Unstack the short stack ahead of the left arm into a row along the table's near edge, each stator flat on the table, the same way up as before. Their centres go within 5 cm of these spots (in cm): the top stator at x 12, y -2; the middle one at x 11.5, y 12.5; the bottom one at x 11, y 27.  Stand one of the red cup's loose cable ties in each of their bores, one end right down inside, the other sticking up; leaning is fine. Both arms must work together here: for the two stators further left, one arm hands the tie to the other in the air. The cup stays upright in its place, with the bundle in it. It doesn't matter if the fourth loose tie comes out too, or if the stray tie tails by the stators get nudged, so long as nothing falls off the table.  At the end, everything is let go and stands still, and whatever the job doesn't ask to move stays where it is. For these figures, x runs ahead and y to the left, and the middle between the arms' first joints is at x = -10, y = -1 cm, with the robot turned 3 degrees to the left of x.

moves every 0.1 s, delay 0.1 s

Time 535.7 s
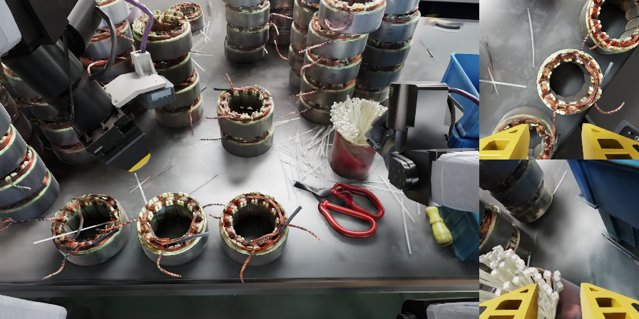C548 R568605362531549581570546445026 L463586333534593513557490419033

L575451543528510468500
L567453540526509470500
L551460533521507476500
L540467526517505480500
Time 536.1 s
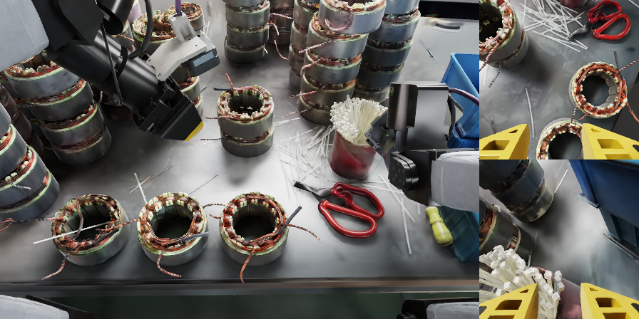C548 R567605362531549581570547446026 L482578342556579526548495412033

L527476519512504486500
L519481514509503489500
L515485511507503491500
L513486509507503492500
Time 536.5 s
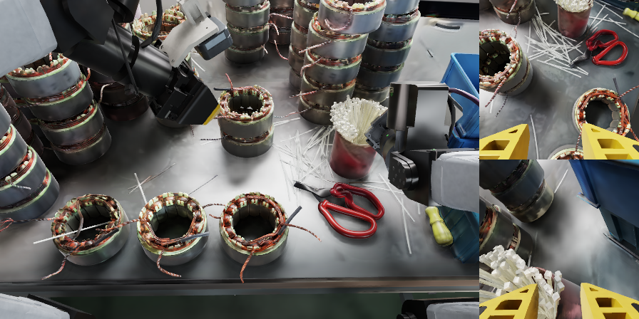C548 R567605362531549581570547446026 L487574346562572530546497411033

L513486508506503492500
L512487508506503493500
L511488507506503494500
L508491506505502496500
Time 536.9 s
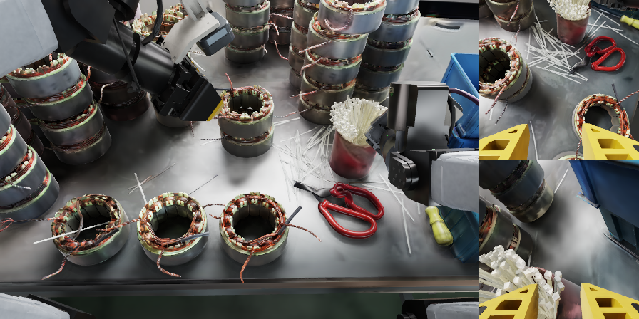C548 R567605362531549581570547446026 L489573347565569531545497411033

L505493505504501497500
L502496503
L500498502
hold
